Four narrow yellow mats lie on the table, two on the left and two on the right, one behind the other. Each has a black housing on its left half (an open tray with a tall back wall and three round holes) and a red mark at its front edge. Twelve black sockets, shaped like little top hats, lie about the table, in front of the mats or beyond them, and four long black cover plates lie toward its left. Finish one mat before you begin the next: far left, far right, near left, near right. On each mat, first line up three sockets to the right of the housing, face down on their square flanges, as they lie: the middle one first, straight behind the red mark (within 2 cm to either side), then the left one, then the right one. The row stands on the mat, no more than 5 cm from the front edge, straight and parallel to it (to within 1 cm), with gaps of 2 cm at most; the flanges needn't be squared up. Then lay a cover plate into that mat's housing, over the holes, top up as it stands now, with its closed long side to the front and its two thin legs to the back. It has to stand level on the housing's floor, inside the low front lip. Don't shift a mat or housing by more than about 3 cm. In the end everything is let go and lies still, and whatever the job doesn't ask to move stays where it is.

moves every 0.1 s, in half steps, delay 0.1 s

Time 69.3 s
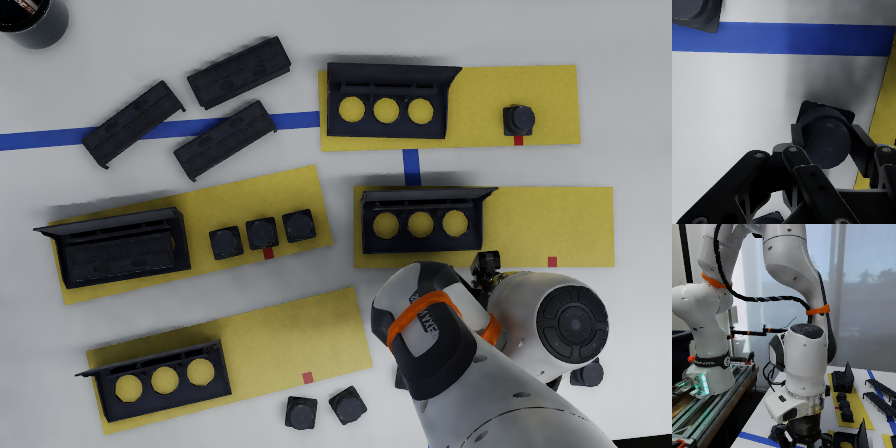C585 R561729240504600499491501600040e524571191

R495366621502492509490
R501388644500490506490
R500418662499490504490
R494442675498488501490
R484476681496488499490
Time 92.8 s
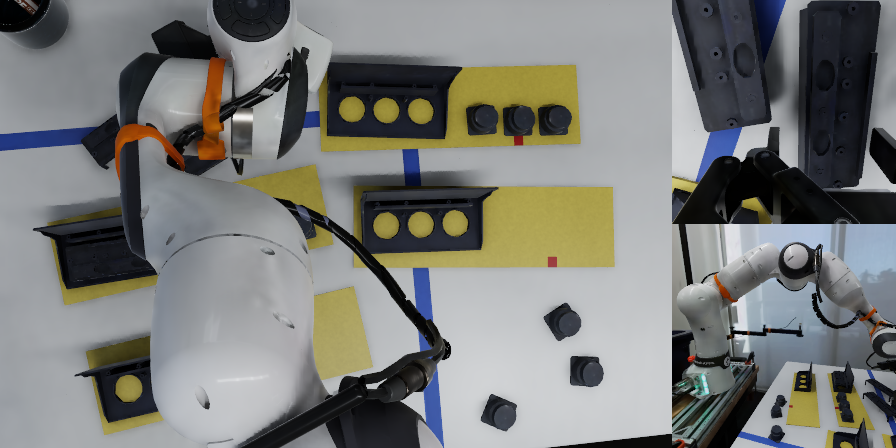C585 R483736321496599511460488591070e494610212

R495516524503494505500
R496516522503494505500
R496516522503494503500
R496516522503494503500
R496516522503494503500
R497514520503496503500
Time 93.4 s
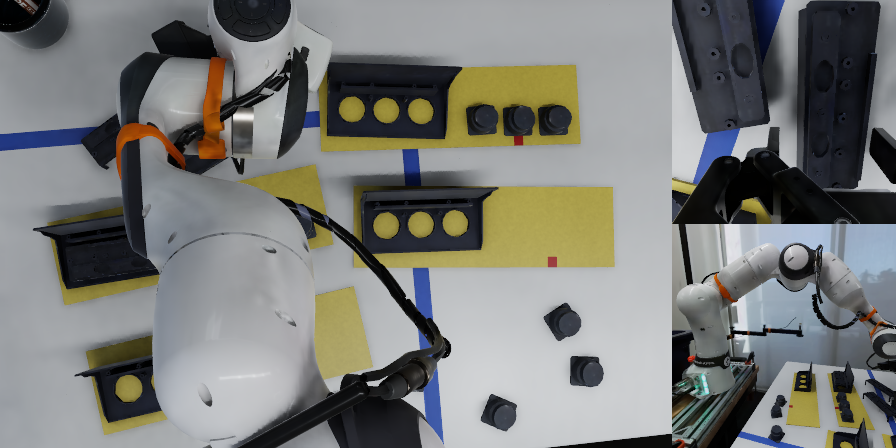C585 R483737321495599512459488590070e495611213

R498510516503496503460
R497506512501498502460
R496500505501500502460
R496498501500500500460
R497498497500500500460
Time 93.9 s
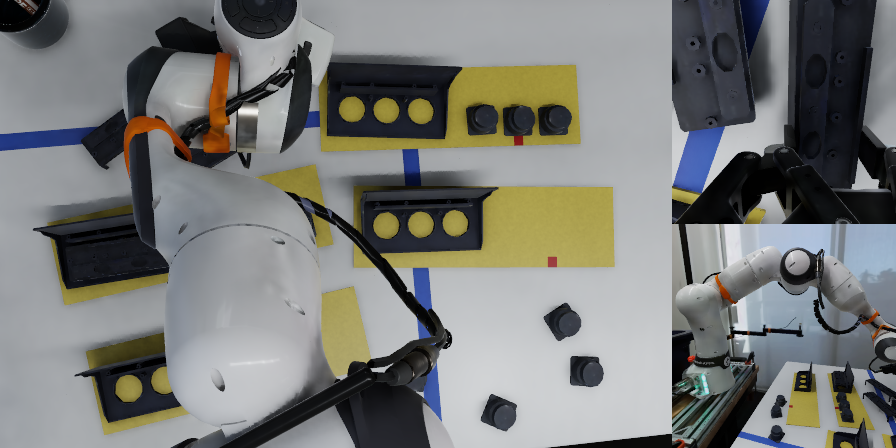C585 R483739324494599513457486589049e496614214

R499498496500500500460
R501498496498500499460
R501498496
R501498496
R502498494
R501498496
R502478494
R502460494
R506412493500504500490
R510372488500508500490
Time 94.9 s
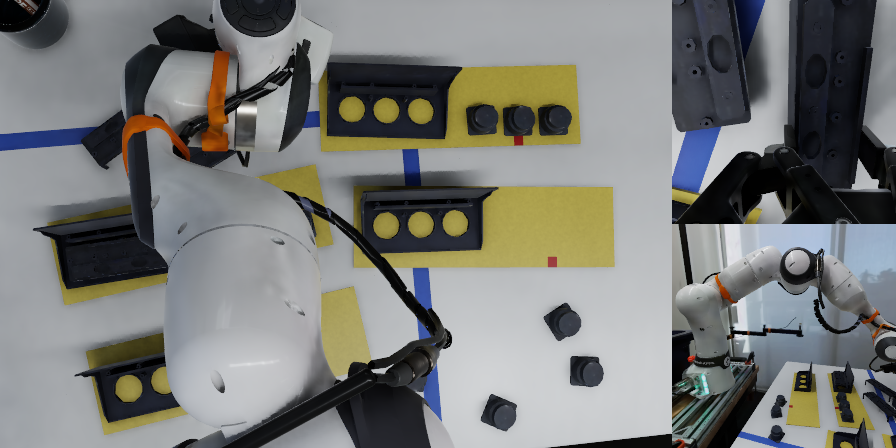C585 R483736325493599514457485589049e496611213

R522336475501516498490
R530318459499524498490
R553326436498528499490
R575344419498530499490
R608396397498532499490
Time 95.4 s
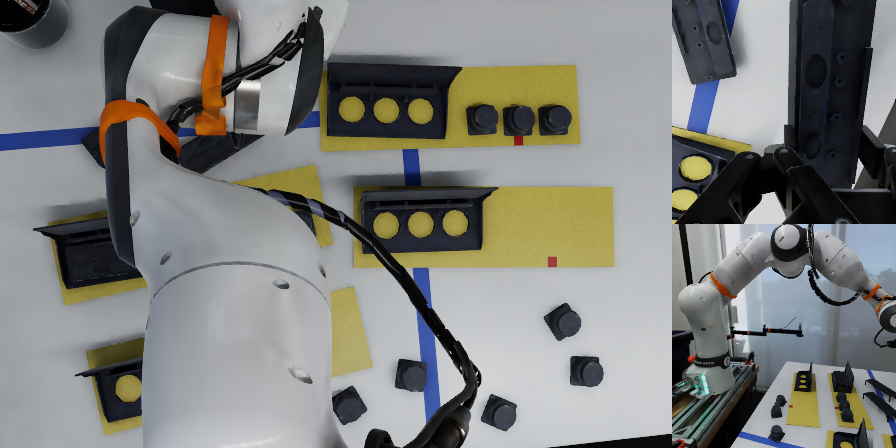C585 R488706326494598519466480592049e497595205

R631440383498532499490
R648478373501532498490
R653498371504532499490
R648504373504530499490
R640502377505530504490
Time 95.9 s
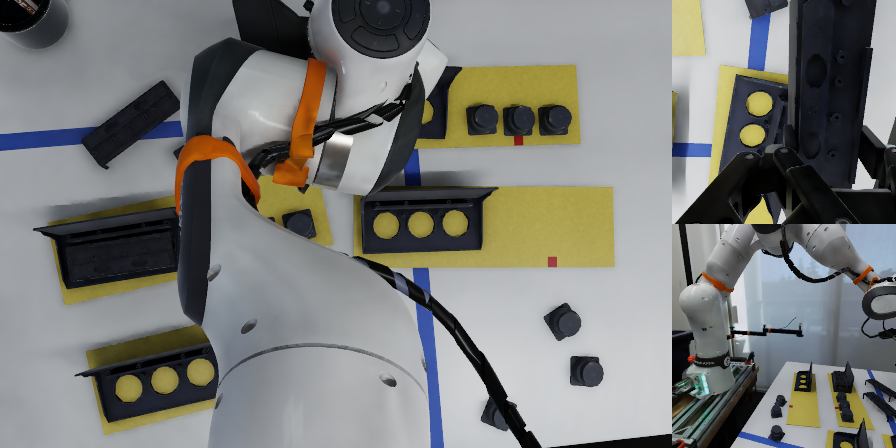C585 R516700310500598520484480597049e503579196

R617504396507524506490
R597508415507520506490
R568544451507518504490
R547580482507518504490
R524612511508514502490
